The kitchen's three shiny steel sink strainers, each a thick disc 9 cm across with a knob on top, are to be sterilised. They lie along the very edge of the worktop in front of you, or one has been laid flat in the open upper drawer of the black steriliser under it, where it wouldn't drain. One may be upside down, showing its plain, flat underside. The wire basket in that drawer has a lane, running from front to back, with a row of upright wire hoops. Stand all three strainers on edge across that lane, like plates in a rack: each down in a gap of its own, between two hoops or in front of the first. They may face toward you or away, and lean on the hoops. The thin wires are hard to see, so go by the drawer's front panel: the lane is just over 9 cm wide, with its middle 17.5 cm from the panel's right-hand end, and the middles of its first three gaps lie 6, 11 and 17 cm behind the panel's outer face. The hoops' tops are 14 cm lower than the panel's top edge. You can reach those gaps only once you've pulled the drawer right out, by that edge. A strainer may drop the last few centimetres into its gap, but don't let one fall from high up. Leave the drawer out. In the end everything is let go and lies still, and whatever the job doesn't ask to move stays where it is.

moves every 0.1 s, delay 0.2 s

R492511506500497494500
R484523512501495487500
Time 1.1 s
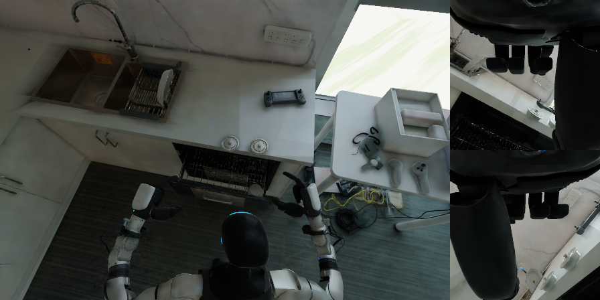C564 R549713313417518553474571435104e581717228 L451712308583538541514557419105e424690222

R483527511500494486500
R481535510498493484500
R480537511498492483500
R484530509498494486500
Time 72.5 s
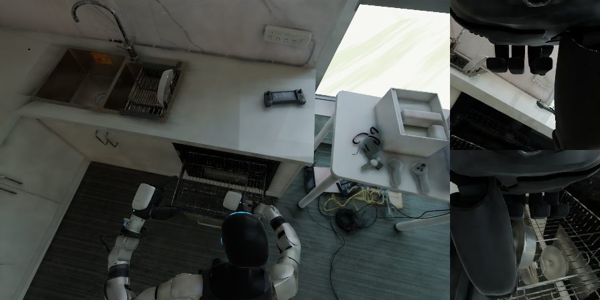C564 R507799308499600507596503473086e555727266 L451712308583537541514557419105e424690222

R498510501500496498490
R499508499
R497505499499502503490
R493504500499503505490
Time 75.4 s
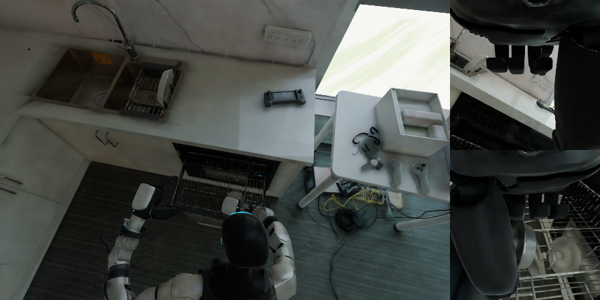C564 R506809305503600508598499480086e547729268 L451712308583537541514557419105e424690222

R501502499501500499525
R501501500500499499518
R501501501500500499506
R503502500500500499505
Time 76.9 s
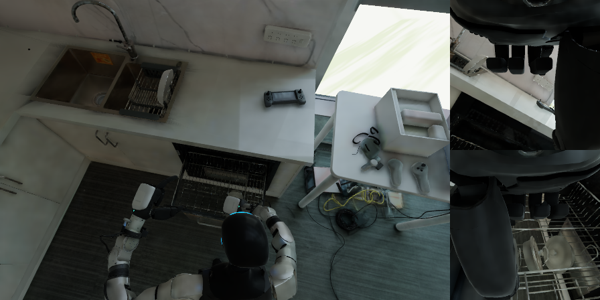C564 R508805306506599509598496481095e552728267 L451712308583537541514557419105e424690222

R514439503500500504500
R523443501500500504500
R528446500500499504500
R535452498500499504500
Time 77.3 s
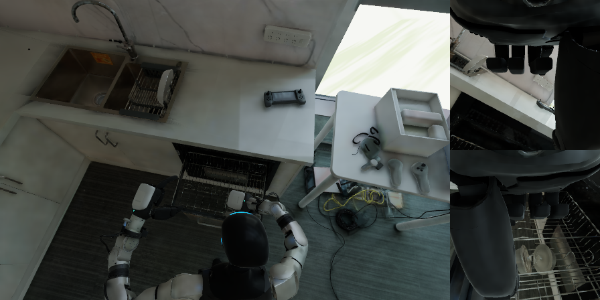C564 R515788308506599509598495480095e563723265 L451712308583537541514557419105e424690222

R539455497500500504500
R532466498501500504500
R520475500501500504500
R513482502501501504500
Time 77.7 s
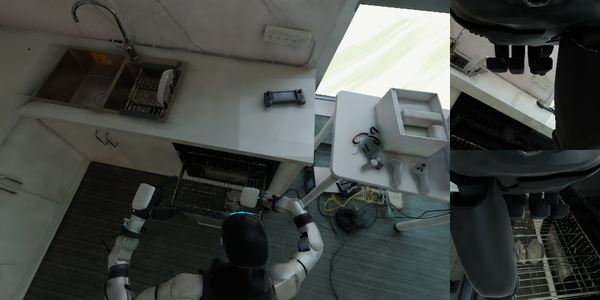C564 R529774307506600507598495481095e572715263 L451712308583537541514557419105e424690222

R511485503501501503500
R510486504502502503500
R508488504502502503500
R508488504502502502500
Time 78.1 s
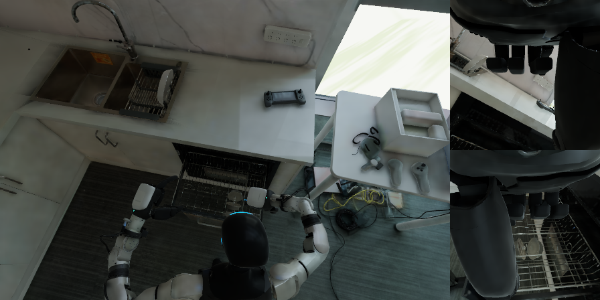C564 R535770306505600507598496482095e575711262 L451712308583537541514557419105e424690222

R507490503
R508490503
R507489505501502503500
R505490506501502502500
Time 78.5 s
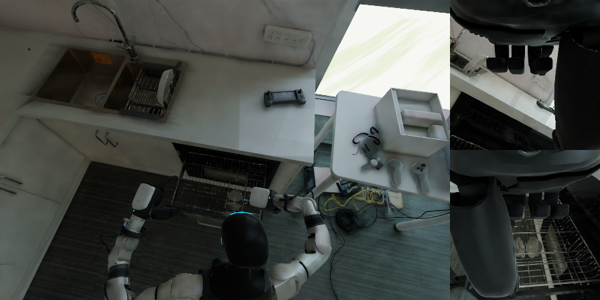C564 R537769305505600507598496483095e576710261 L451712308583537541514557419105e424690222

R503492505501502502500
R502495504
R501495504
R501495504
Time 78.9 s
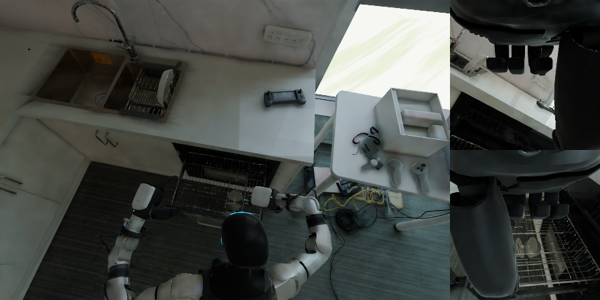C564 R538767306504600507598497482095e576709262 L451712308583537541514557419105e424690222

R501495504
R500495504
R500496503
R500498501
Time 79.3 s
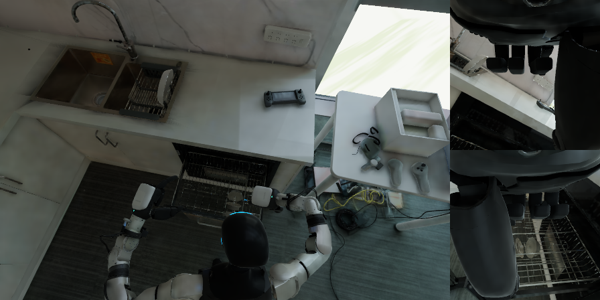C564 R539767306504600507598498482095e576709262 L451712308583537541514557419105e424690222

hold
hold
hold
hold
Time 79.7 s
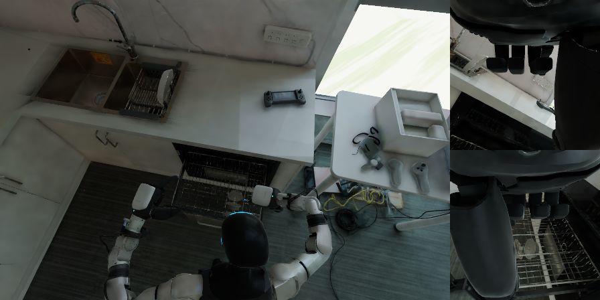C564 R539766307503600507598499481095e576709262 L451712308583537541514557419105e424690222

hold
hold
hold
hold
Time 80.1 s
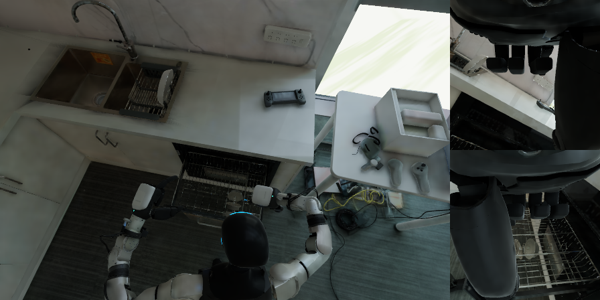C564 R539766307503600507598499481095e576709262 L451712308583537541514557419105e424690222

hold
hold
hold
hold
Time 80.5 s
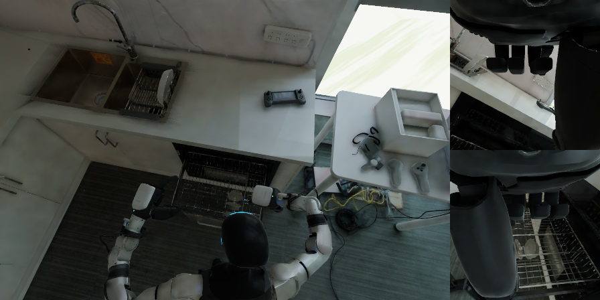C564 R539766307503600507598499481095e576709262 L451712308583537541514557419105e424690222

hold
hold
hold
hold
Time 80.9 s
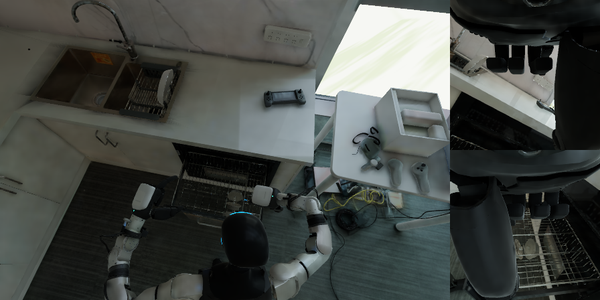C564 R539766307503600507598499481095e576709262 L451712308583537541514557419105e424690222

done
